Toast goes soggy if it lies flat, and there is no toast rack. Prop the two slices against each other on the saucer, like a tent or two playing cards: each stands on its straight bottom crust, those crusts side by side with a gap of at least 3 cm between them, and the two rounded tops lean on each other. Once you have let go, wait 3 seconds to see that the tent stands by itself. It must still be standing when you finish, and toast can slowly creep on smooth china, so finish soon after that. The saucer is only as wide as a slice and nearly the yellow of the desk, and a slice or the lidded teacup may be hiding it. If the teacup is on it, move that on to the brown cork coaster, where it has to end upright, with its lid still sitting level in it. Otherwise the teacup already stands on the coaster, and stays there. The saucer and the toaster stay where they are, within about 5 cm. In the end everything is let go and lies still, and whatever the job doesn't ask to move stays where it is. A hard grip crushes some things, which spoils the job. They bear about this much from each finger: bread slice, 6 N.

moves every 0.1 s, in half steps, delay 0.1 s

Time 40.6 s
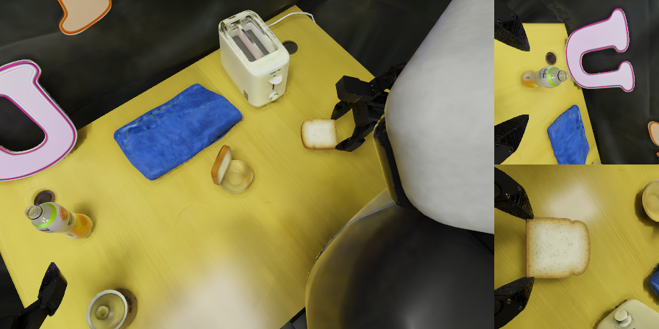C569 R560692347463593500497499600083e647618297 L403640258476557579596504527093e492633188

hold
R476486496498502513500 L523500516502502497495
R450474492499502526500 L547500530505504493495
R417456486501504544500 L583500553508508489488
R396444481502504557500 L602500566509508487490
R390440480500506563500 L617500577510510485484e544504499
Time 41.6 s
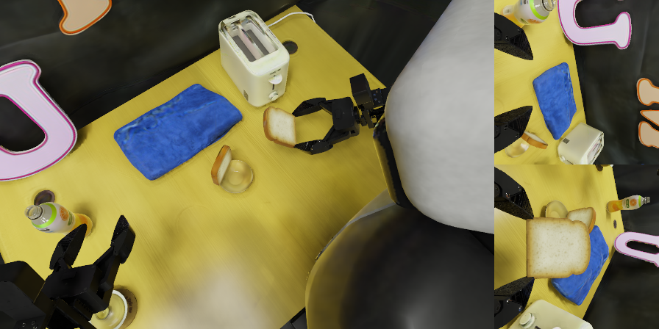C569 R524672340411546502501497600083e636626274 L437639281493551586597485517068e506635191

R387442484499506560500e448528508 L622498577511510484488
R410456486497504547500e466520528 L622498577511510484484e549498510
R436472487498500530500 L623496578511512484488e543494501
R465484495500500517500 L624500574510512482483
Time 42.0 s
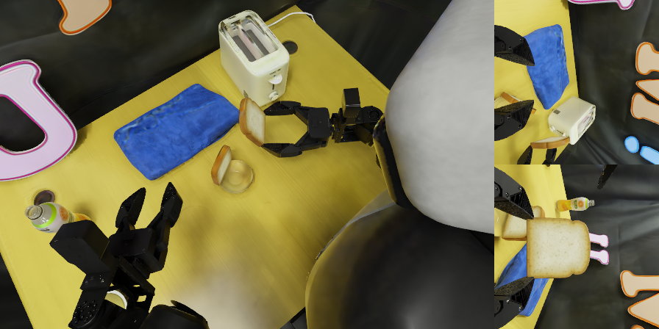C569 R506662337401513505505498600083e627631273 L457639294502545590596475510053e515635194

R484494501498500506500e509500528 L624498574511512481488
R497498505e528492537 L621500572510512482484
L615500570510510485489
R497496501 L593500555508510489489
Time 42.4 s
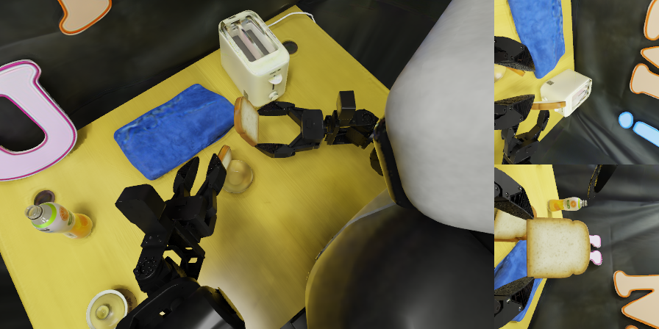C569 R502660336400506504504499600083e627632278 L483638311514536592593463500033e521634193

R498496503 L571502537505508489493
R501496503e515494520 L535500520503504495500
Re517494521 L513502506
hold
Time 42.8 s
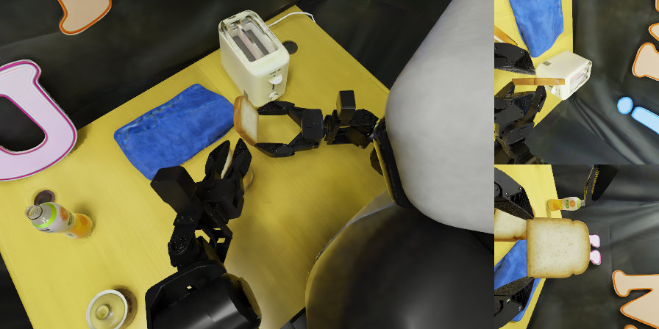C569 R502660336400506505505499600083e627631279 L495638318520532593590458495025e523633193

hold
hold
hold
hold
hold
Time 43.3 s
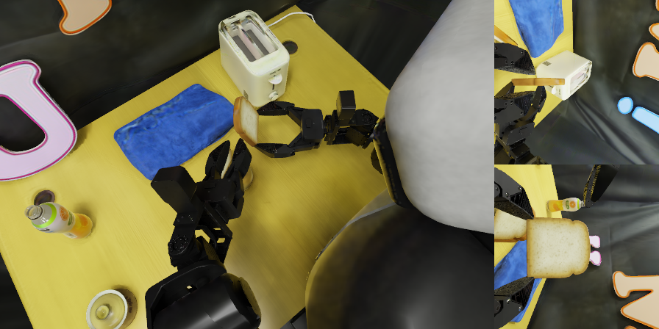C569 R502660336400506504504499600083e628631280 L495639318520532593591458495024e523634193

hold
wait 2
L503506517498498499500
L504514532
L512514542501500496500
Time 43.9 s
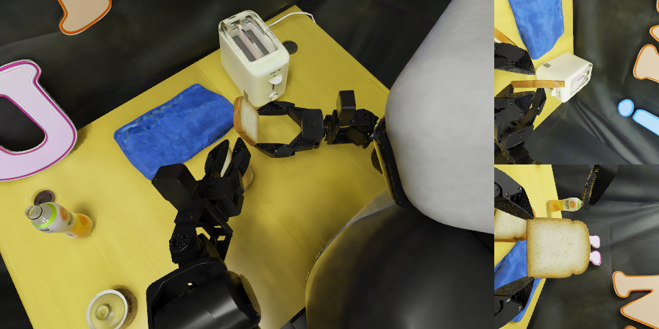C569 R502660336400506504504499600083e629631280 L494639319519533593591458496024e523634193

L512516545e471512521
Re511496515 L512514542e467510519
Re512494518 L510516538
L511512537498502499494
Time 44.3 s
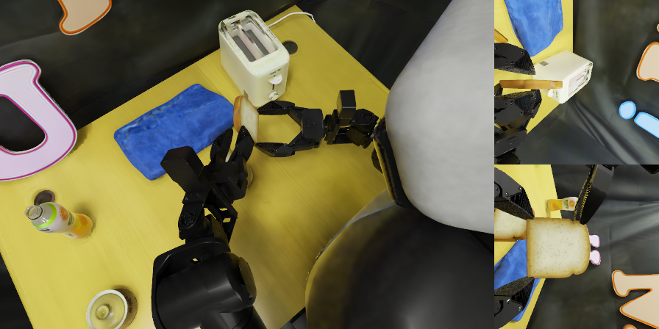C569 R502659336400506505505499600083e630631281 L496643328519532593590457497024e518636198

L510510534498502499494
L507504522500500500487e467504502
L503500507500500500489e461502485
L499504497499502502492
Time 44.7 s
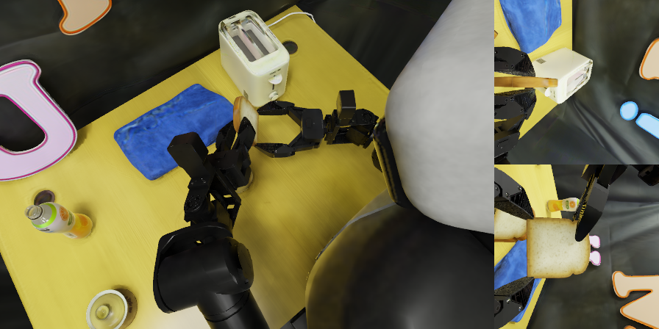C569 R502660336400506504504499600083e630630282 L498644333519532593590456497015e515637201

hold
R499500502500502500510
R499500502500502500510 Le467498484
R500500500500500500509e505498511 Le467498484
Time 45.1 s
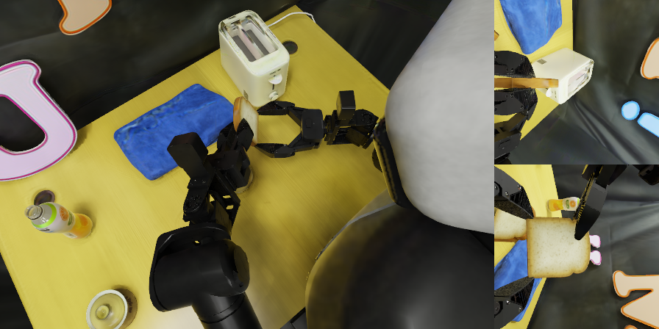C569 R502660336400506505505499600086e630630283 L498645333520533592590456496010e511637199

Re505498511 L498504499
hold
hold
hold
